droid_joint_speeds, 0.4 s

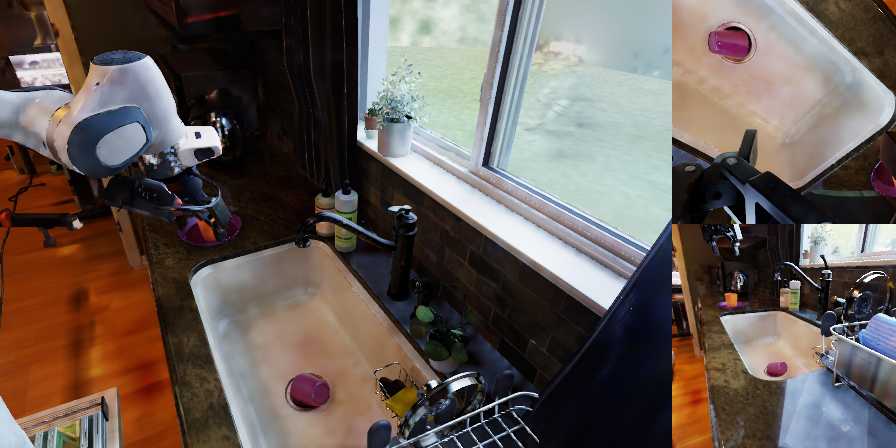R joints 24 -34 14 -149 11 131 -10, 337 272 275, 19 15 -97, -64 76 -1, 89. Camera 286 -447 726, 35 77 -54, 91 -41 0

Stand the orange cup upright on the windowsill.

[0.11, 0.19, 0.09, 0.03, 0.07, 0.32, -0.04, 0.00]
